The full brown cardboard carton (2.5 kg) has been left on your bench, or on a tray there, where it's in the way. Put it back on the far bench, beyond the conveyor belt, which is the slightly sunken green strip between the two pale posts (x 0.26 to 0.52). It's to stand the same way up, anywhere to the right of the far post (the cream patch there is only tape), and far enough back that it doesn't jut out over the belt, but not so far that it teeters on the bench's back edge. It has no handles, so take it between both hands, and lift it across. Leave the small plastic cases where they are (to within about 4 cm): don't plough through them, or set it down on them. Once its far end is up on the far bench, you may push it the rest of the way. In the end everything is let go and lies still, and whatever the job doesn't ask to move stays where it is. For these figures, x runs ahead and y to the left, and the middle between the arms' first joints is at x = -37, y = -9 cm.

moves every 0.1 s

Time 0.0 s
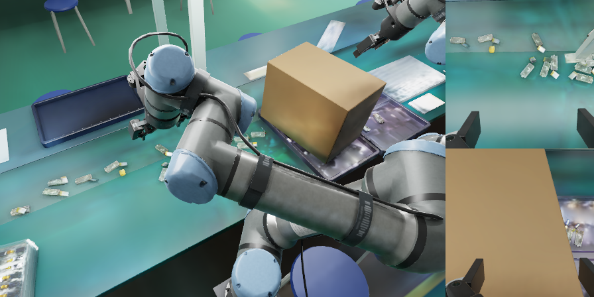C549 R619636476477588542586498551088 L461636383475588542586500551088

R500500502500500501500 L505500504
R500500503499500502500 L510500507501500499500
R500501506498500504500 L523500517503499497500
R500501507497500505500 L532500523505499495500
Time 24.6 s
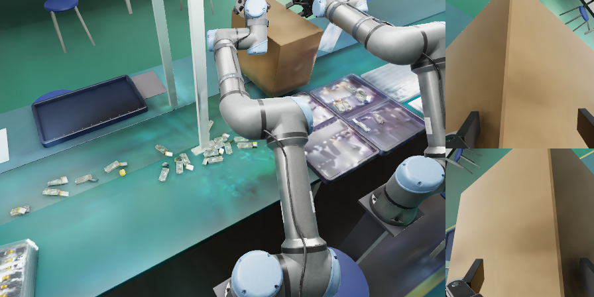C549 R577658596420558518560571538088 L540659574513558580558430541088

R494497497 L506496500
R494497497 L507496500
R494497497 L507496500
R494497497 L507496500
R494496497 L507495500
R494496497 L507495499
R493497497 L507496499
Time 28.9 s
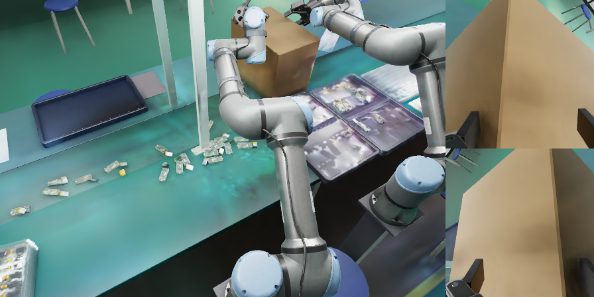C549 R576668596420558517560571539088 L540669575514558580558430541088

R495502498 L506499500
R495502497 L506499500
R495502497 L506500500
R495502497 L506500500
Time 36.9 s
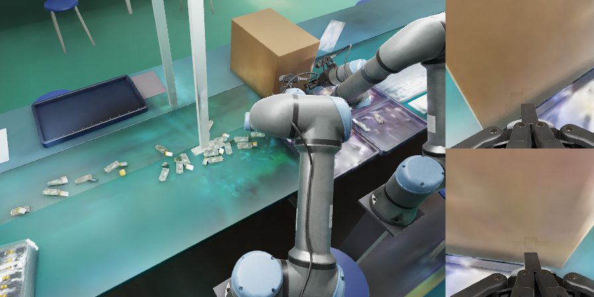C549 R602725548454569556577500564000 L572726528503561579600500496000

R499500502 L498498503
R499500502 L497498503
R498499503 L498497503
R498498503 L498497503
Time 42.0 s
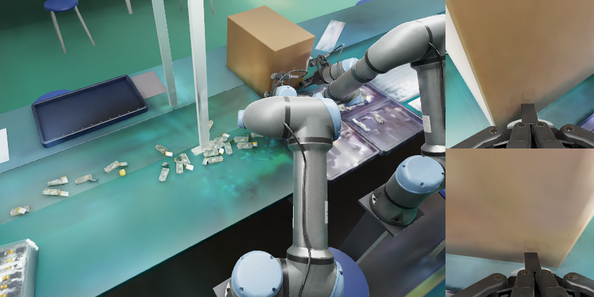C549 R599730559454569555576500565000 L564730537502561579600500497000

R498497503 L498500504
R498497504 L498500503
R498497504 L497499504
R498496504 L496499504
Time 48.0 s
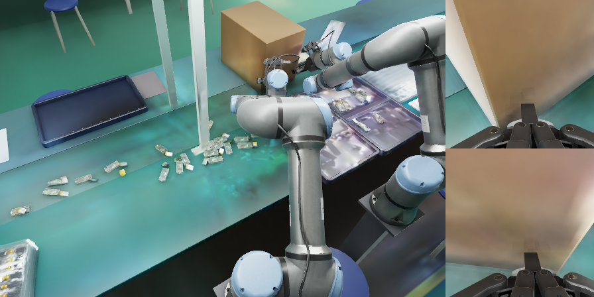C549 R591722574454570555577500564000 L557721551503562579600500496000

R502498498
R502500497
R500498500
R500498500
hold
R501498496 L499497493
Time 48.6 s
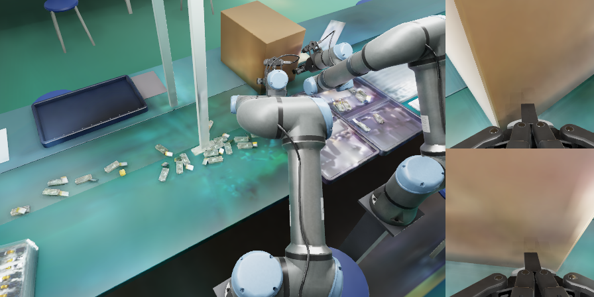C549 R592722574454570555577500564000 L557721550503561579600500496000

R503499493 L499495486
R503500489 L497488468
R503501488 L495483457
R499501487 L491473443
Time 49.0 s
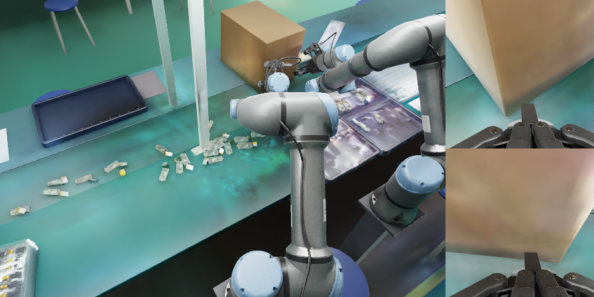C549 R593723570454570555577500564000 L556716538503562579600500496000

R495502488 L489469439
R484504487 L488466434
R476506485 L489467435
R468508482 L488467435
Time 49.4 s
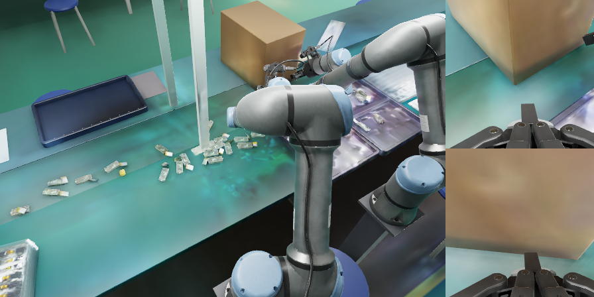C549 R587724565454569555577500564000 L552704514503562579600500496000

R466509480 L488467435
R465511480 L489469439
R466511481 L490471443
R474508487 L492479459
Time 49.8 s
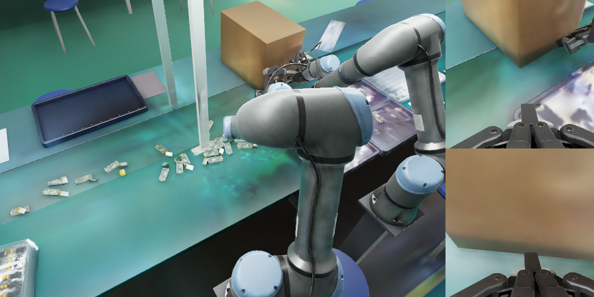C549 R575727558454569555577500564000 L548693492503561579600500496000

R481505493 L494486472
R489502501 L498495489
R490501505 L499499495
R495500505
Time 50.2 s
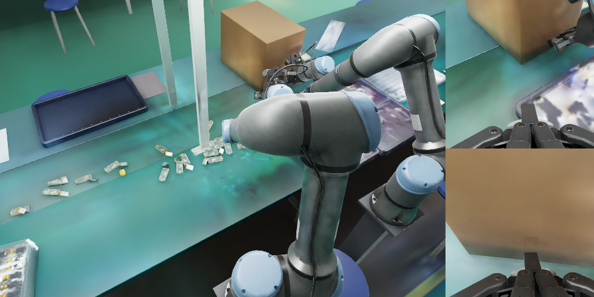C549 R570727558454569555577500564000 L547691487503561579600500496000

R497500503
R499500502
R498499503
R498498503
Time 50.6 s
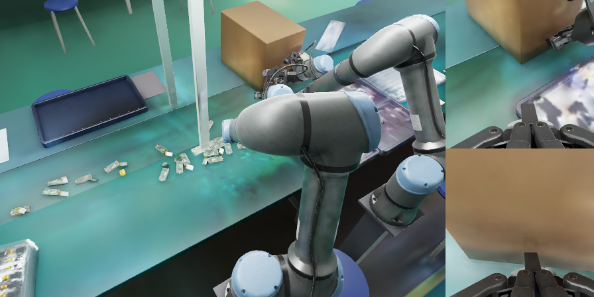C549 R569727559454569555577500564000 L547691487503561579600500496000

R498498503
R499499502
R498498503
R498498503
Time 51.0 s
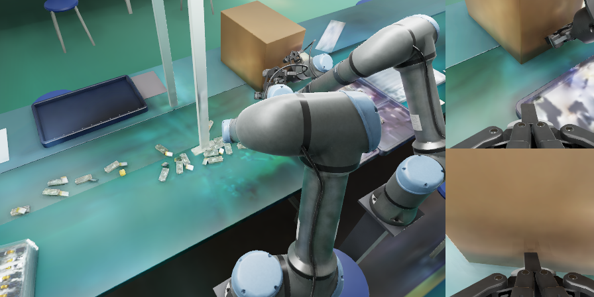C549 R569726560454570555577500564000 L547691487503561579600500496000

R498497503
R499497503
R498496504
R497495505
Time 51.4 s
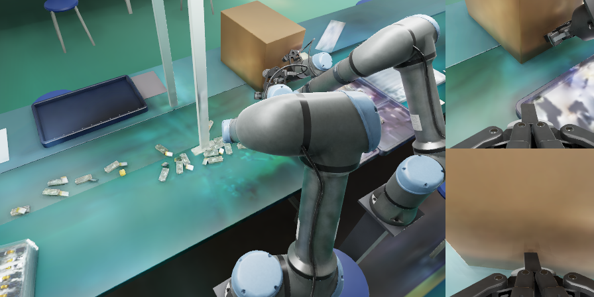C549 R568726561454570555577500564000 L547691487503561579600500496000

R497493506
R496493507
R496493508
R496495508
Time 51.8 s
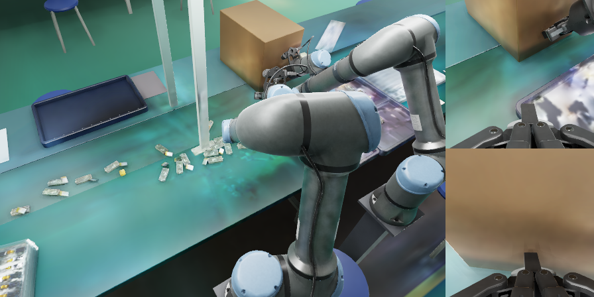C549 R567724563454570555577500564000 L547691487503561579600500496000

R496498507
R496499507
R496500507
R500500500
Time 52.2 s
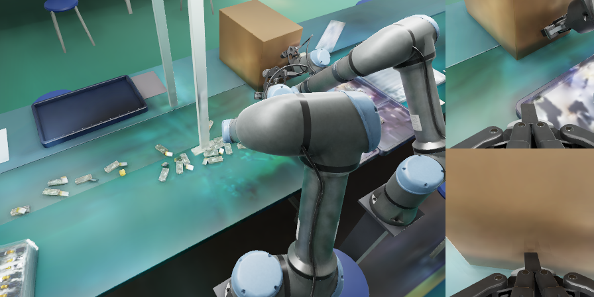C549 R566723565454570555577500564000 L547691487503561579600500496000

R500500500
R505502491
R503501494
R501499497
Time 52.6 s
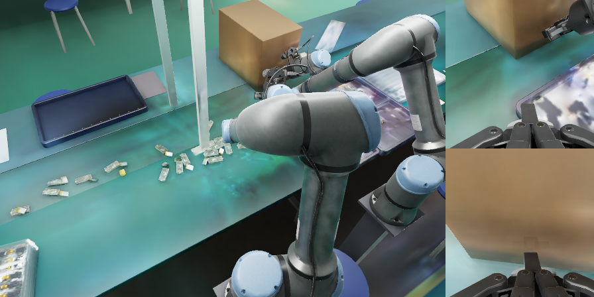C549 R567724563454570555577500564000 L547691487503561579600500496000

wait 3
R499499501
R499499502
R499499503
R499499503
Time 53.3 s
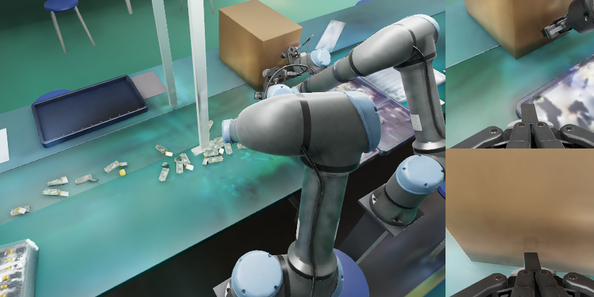C549 R566723564454569555577500564000 L547691487503561579600500496000

R499499502
R499500502
R499500502
R499499503
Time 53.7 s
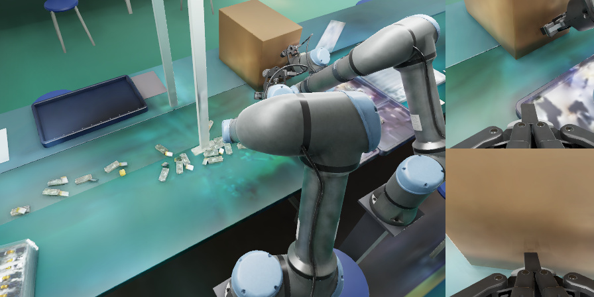C549 R566722565454569555577500564000 L547691487503561579600500496000

R499500502
R499499502
R500500502
R500499502
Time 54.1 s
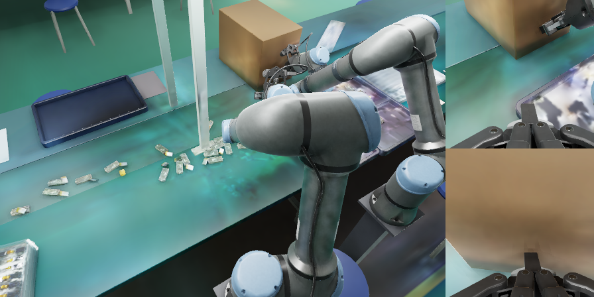C549 R565721565454569555577500564000 L547691487503561579600500496000

R499499502
R499499502
R499499503
R499499503
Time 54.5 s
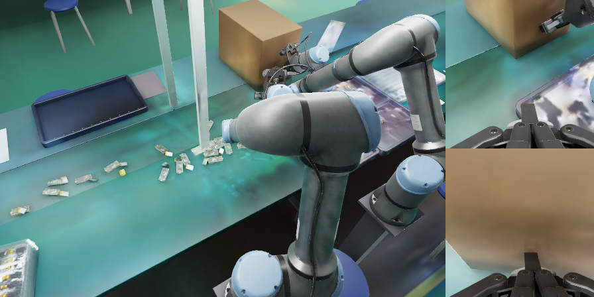C549 R565721566454570555577500564000 L547691487503561579600500496000

R499499503
R499500503
R499500503
R499501503
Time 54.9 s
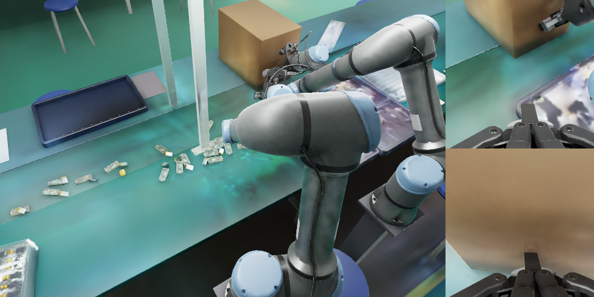C549 R564720567454570555577500564000 L547691487503561579600500496000

R499501503
R499502503
R499502503
R499503503
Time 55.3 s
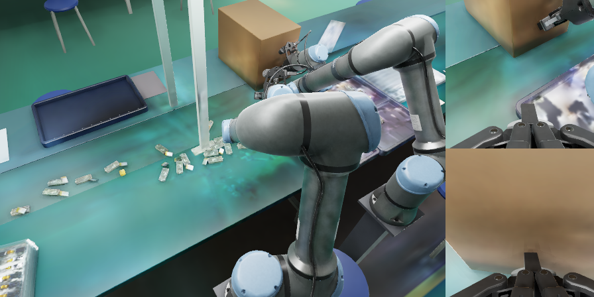C549 R564720568454569555577500564000 L547691487503561579600500496000

R499502503
R500500500
R500500500
R504502493
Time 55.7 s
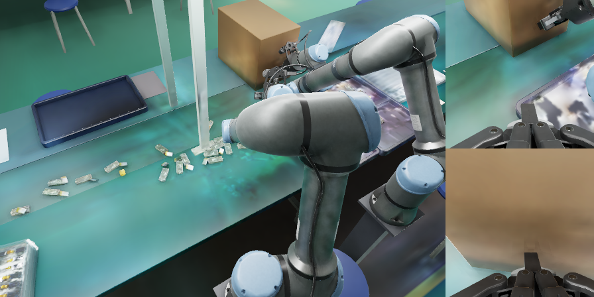C549 R564720567454569555577500564000 L547691487503561579600500496000

R502501496
R502501496
hold
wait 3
R501504498
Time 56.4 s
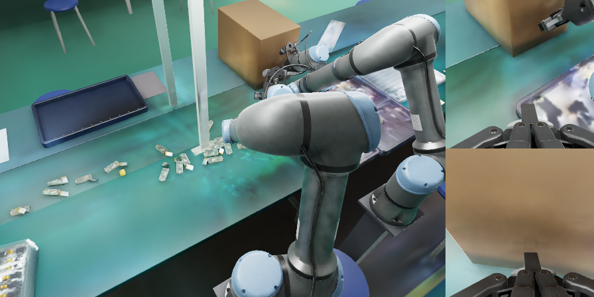C549 R565720566454570555577500564000 L547691487503561579600500496000

R503507496
R503514495
R503521495
R502527496
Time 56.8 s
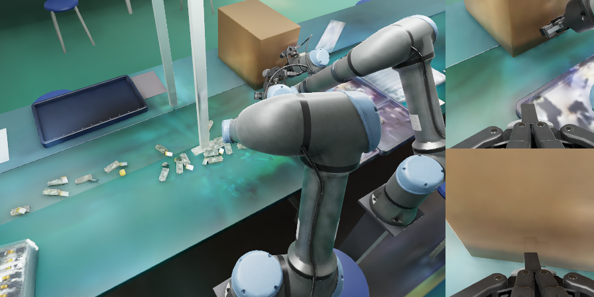C549 R565724565454569555577500564000 L547691487503561579600500496000

R502530497
R500526500
R500521501
R498513504
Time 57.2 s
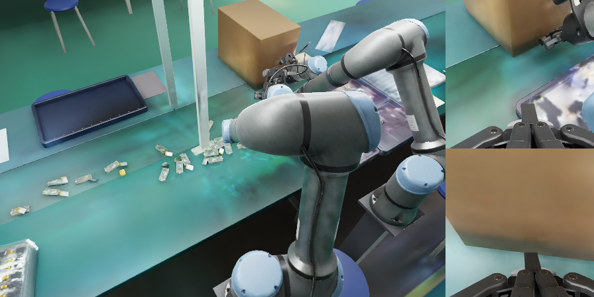C549 R565732565454569555577500564000 L547691487503561579600500496000

R498510504
R497505505
R499503503
R499501503
